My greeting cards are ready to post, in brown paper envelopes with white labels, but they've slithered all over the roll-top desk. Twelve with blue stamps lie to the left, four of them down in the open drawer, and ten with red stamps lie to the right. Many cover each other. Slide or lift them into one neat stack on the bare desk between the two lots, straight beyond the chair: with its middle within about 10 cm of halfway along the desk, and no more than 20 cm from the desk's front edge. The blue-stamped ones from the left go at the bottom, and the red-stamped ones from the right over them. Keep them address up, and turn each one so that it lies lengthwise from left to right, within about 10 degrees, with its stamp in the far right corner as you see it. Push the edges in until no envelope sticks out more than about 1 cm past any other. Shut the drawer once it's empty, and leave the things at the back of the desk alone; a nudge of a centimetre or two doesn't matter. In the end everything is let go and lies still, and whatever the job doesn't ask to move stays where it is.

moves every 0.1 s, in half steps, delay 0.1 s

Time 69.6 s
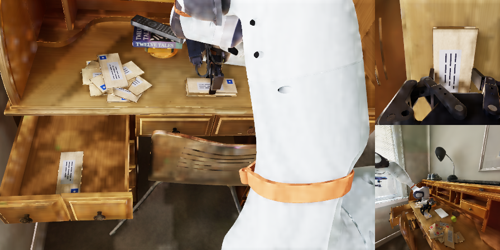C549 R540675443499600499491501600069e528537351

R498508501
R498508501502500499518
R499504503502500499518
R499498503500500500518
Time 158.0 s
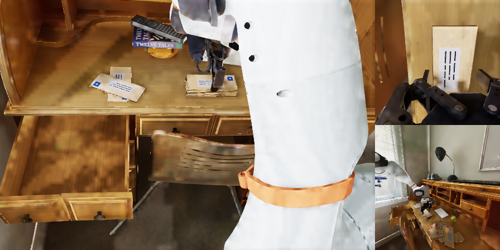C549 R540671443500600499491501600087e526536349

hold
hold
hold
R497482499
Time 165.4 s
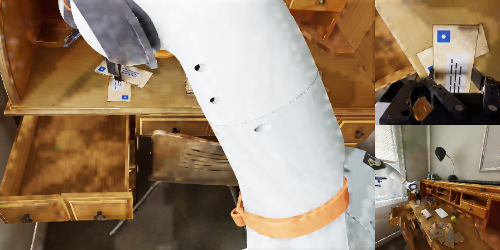C549 R472662436500600500534500594069e502539336

hold
hold
hold
R500500500498454501490
R500500500498406501490
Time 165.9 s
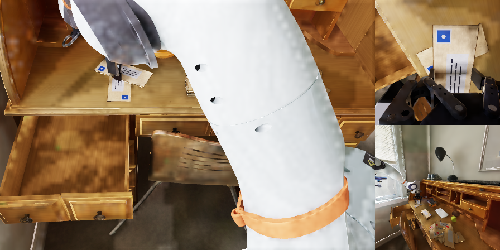C549 R472662435501600500520500598069e504538337

R501500502499394503490
R503500505501394502490
R498502501500394500490
R498502501498394501490
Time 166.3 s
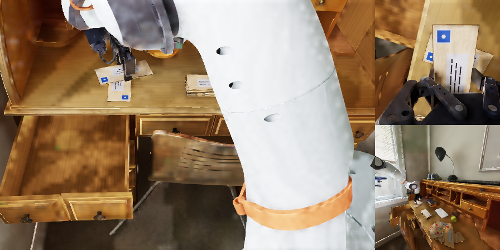C549 R473661436501600500451501587069e508537339

R499500503498394501490
R502498503499394503490
R498500501501394502490
R500502500499394503490
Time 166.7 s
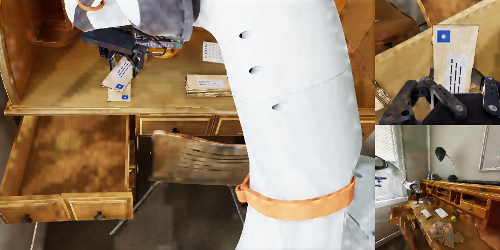C549 R473661436501600499403501523069e513536342

R524502503498426501490
R549500508498456501490
R563498508500462500490
R557500505501462502490
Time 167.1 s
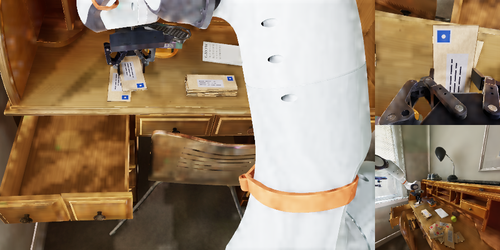C549 R481661437501600499405501468069e520534344

R557500505501462502490
R558502507501462502490
R559500506501462502490
R558500507500460500490
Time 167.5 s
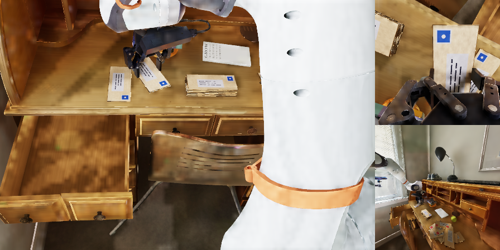C549 R492662439501600499416500446069e525531345

R558500507500460500490
R556500508498462501490
R558500507499462503490
R558498507501462502490
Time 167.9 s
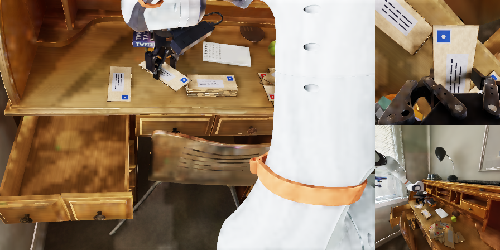C549 R506662440501600499439500421069e533529346

R559500506501462502490
R557502505500462500490
R558502507500462500490
R558502507500462500490
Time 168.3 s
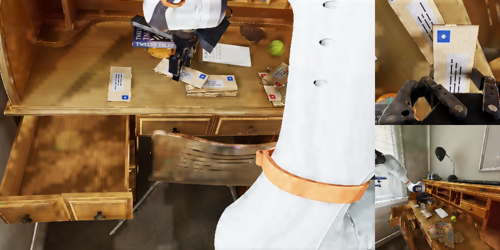C549 R517662441501600499460500408069e539528347

R558504507499460503490
R559506509501460502490
R557508510501462502490
R549512505500466500490
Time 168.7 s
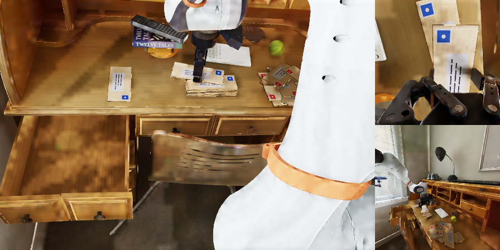C549 R529662443501600500489500401069e545528347

R529510504498478501490
R523512506501486502490
R520512508501486502490
R526514507500488500490
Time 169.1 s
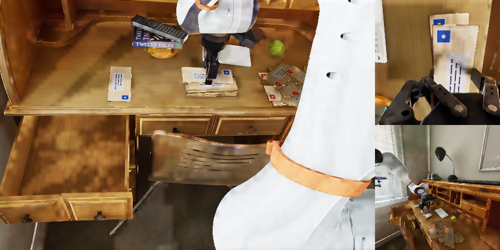C549 R536664443501600500505500400069e549529348

R518512505500492500490
R506512506
R503514505
R506516506
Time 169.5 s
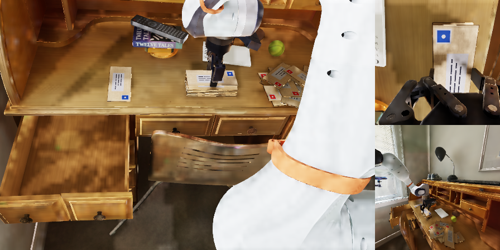C549 R539667443501600500510500400069e551530349

R506516506
R502514503
R502514503
R501508504500500500519
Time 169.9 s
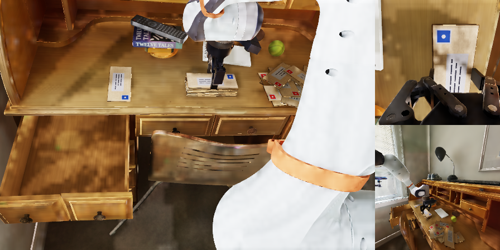C549 R540669444501600500510500400069e551532351

R501504504500500500519
R501500504500500500519
R501502502500500500512
hold
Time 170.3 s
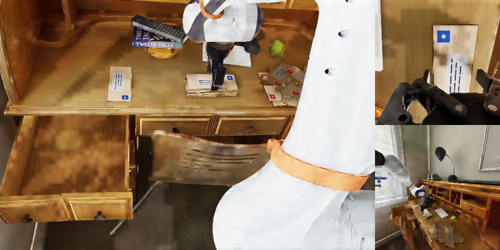C549 R540670444501600500510500400087e551532351

hold
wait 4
R498480501
R496458501
R479442497500514500500
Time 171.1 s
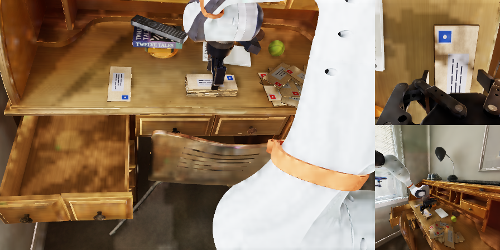C549 R540668445501600500510500400088e551531351

R461444495498530501500
R442464493500536500500
R439476495500538500500
R440482497500538500500
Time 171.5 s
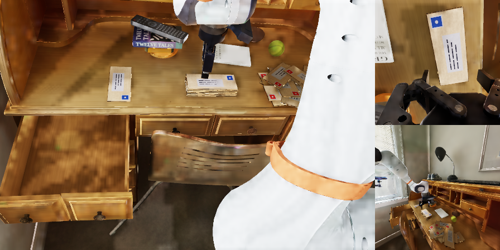C549 R531658444501600500488500401088e547527346

R440484497500538500500
R438488498500538500500
R435492496500540500500
R436494498498540501500
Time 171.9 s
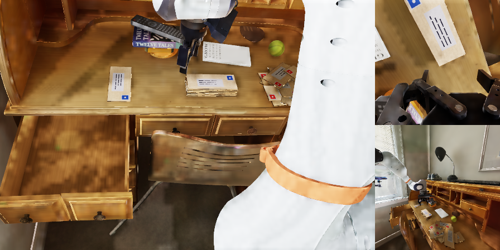C549 R518656444501600500460501408088e540527345

R435496500498538501500
R435498500500538500500
R437496499499538498500
R436496498499540498500
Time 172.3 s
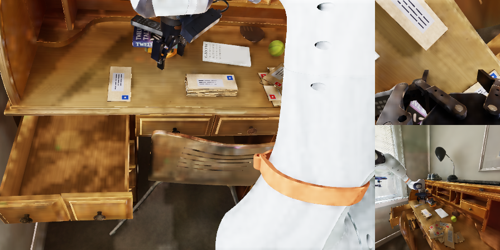C549 R503655444501600500433500426088e533529345

R436494502500540500500
R435496500500538500500
R436496498498538501500
R437494499500538500500
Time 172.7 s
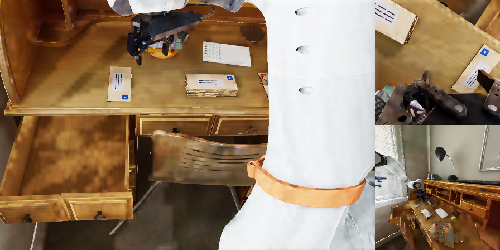C549 R491654444501600500416500446088e527531345

R438494501500538500500
R463498499500522500500
R468498500498518501500
R469498501498524501500
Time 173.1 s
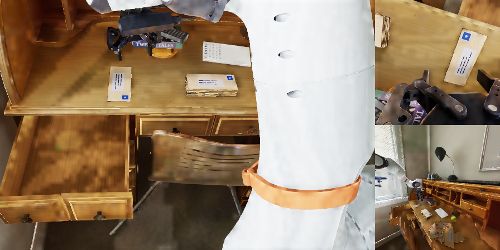C549 R480653444500600500405500467088e521534345

R457496500500524500500
R470498498499514498500
R486498500500510500500
R487498502498512501500
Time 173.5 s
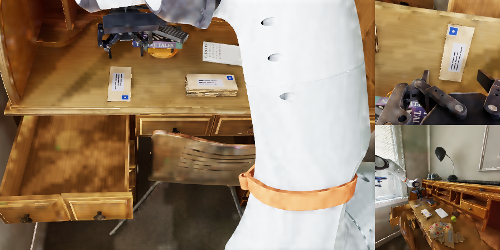C549 R474653444501600500402501478088e518535345

R479498497500512500500
R479500497500510500500
R486498500500510500500
R488498501498510501500
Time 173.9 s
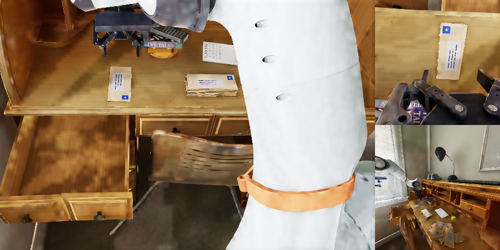C549 R470653444501600500401501486088e517536345

R484498498498508501500
R487498499
R494500499
hold
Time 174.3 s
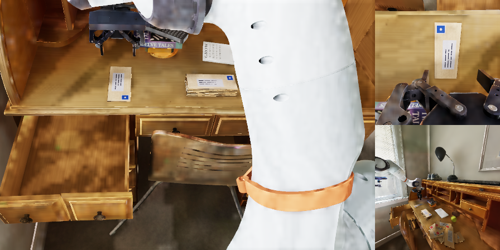C549 R468652444500600500400500490088e516537345

hold
hold
hold
hold
hold
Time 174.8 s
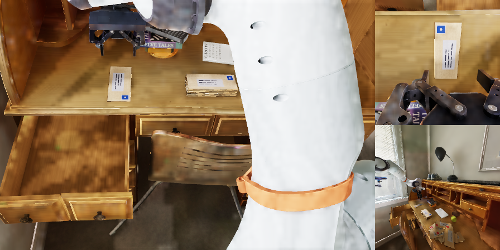C549 R468653444500600499400500491088e515538346

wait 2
R499522496
R499544491
R501562490
R499562491
R500556493
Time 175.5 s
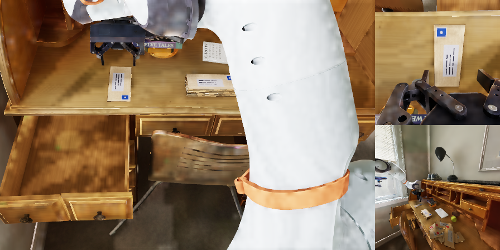C549 R468663441500600499400500491088e514541347

R498554494
R499548498
R499540498
R497530499
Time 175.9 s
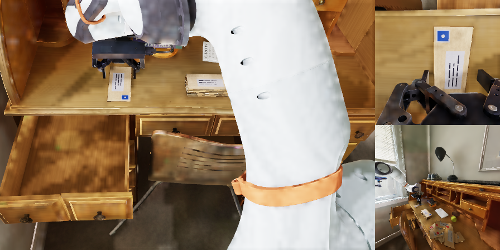C549 R468674440501600499400501491088e512546349

R498526501
R497518502
R497512502
R498504501501502502495
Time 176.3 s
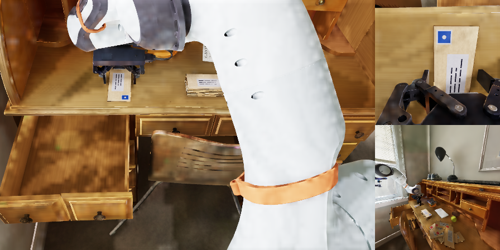C549 R468678440501600499400501491088e512548350

R498500501501502502495
R500500500501500502460
R499500498500500500460
R499500498500500500461
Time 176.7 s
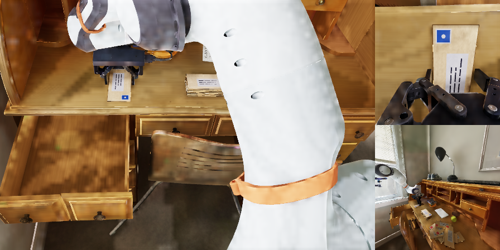C549 R468678441500600500400500491074e512548350

R502500499500500500471
R502488499500500500471
R502474499500500500471
R507448500
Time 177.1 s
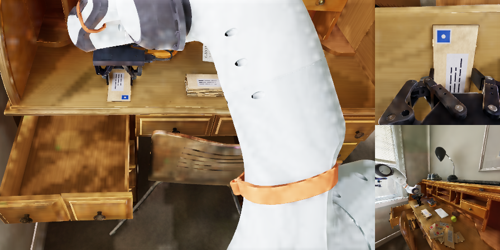C549 R468676441500600500400500491069e513546349

R516434499
R526438499
R529448497
R518476498
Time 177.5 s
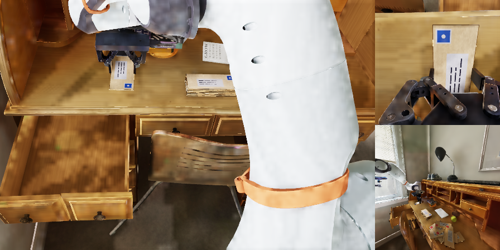C549 R472664441500600500400500491069e515540347

R506492498
R497504499
hold
hold
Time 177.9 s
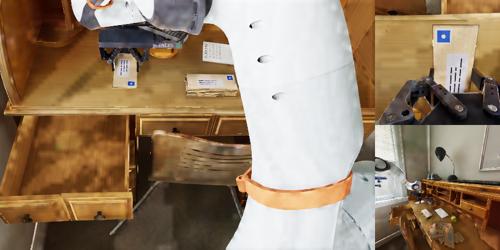C549 R473663441500600500400500491069e516538346

hold
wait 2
R523498502499484498490
R544498501499470498490
R559498501498466501490
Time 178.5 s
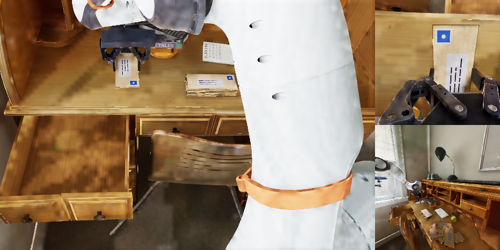C549 R476662441501600499401501483069e517538346

R557496498499464503490
R552498499501462502490
R550498500501462502490
R552498499501464502490
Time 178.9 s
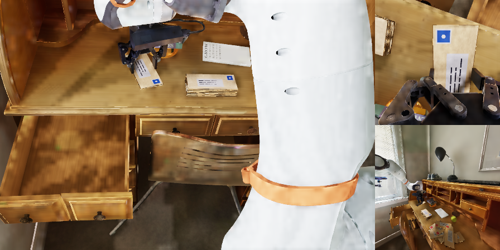C549 R488662442501600499410501457069e523535347

R552496499498464501490
R552496499500464500490
R552496501501464502490
R552498499501462502490
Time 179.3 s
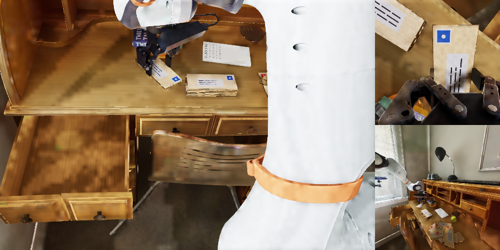C549 R500662443501600500427501432069e530532348

R554498497499462503490
R552498499498464501490
R552496501501464502490
R550498500501464502490
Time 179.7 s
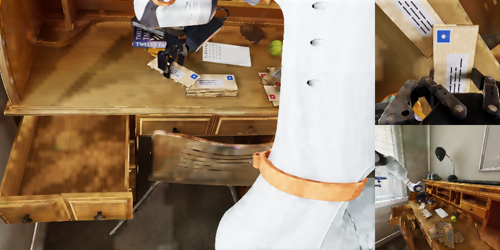C549 R511662443501600499446500416069e536530348

R552498499501464502490
R552500499500462500490
R550500500500462500490
R550502500499464503490
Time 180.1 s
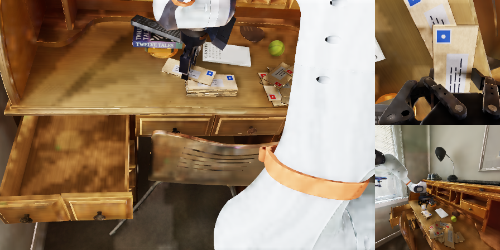C549 R522662444501600500471500404069e542529348

R553502500499464503490
R553506500501464502490
R543508500500466500490
R525506498501478502490
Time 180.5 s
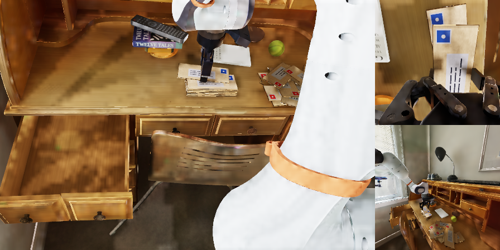C549 R533663444501600499498500400069e548529348

R519508499501488502490
R519512499501490502490
R519514499500492500490
R514510503500494500490
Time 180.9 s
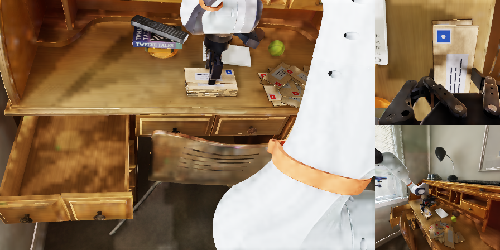C549 R538665444501600500508500400069e551529349

R504508502
R501510502
R503514501
R504514502
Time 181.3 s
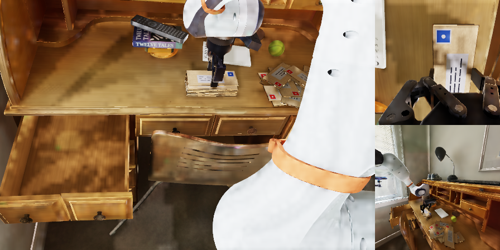C549 R540667444501600499509499400069e551531350

R501512502
R498510501
R498506501501500502518
R498502501501500502518
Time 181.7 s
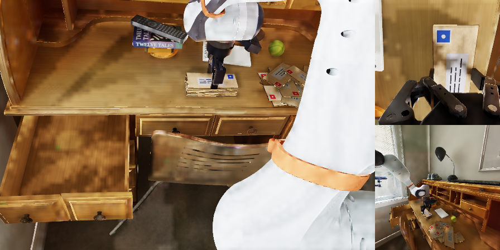C549 R540669444501600499509499400069e552532351

R500500500501500502518
R499500498500500500512
hold
hold
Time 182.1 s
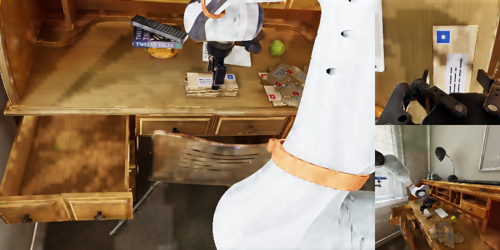C549 R540669444501600500509500400087e552532351

hold
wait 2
R501480502
R503460501
R516442502498506501500
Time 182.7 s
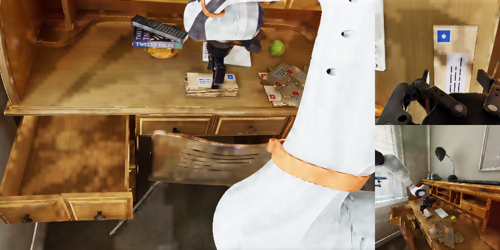C549 R540667444501600500509500400087e552531350

R528440503499512503500
R547456509499516503500
R554466512498518501500
R558478514498520501500
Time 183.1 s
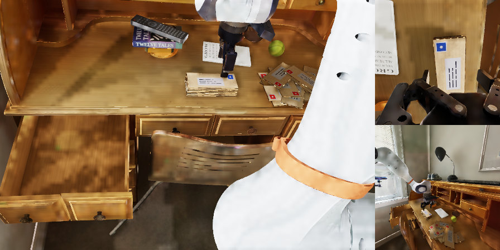C549 R547656446499600500499500400087e554526346

R559482516498518501500
R562490514497518502500
R563494518497520502500
R562496521498518501500
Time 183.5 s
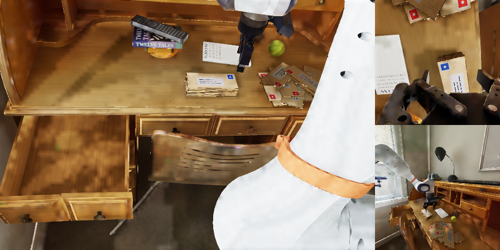C549 R561653449498600499485499401087e558527346

R563498518498518501500
R562496516498518501500
R564496517498518501500
R563496518497520502500
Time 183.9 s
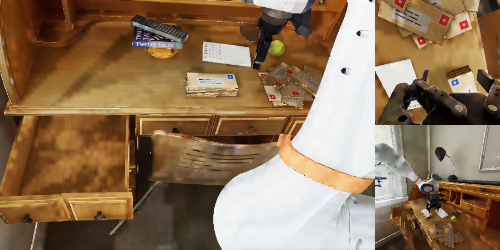C549 R575652452497600499471498404087e562530348

R563496518497520502500
R564496520498518501500
R563498518498518501500
R562498516497518502500
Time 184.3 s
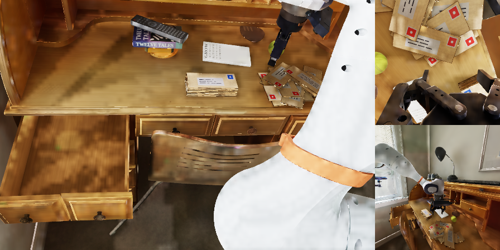C549 R588651455496600498457497410087e566534350

R564496520497518502500
R564496520497518502500
R563496518498518501500
R563496518498520501500
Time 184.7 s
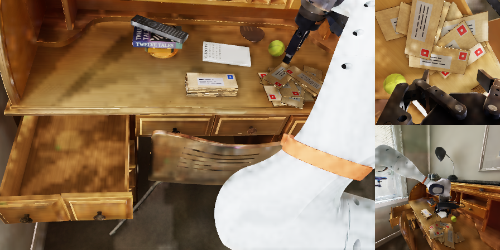C549 R602650458494600497445495417087e571540353

R563496518497520502500
R537498511497510502500
R531500513497508499500
R529498511497510499500
